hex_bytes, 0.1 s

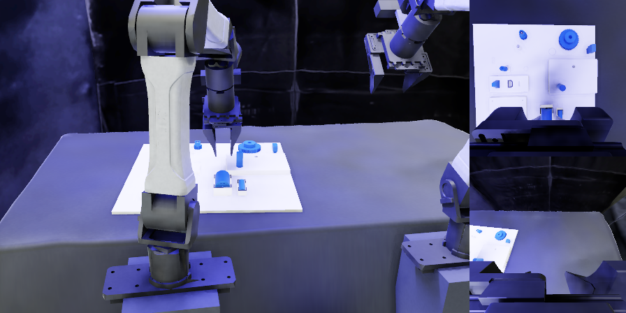R 346 232 966, -10 71 69, 99 1 14, 74. L -25 355 901, 3 95 33, 100 -3 1, 31. Camera 441, 0 38 93, 100 0 0

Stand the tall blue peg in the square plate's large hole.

80080080080080080000087482283B7FC7B9887943
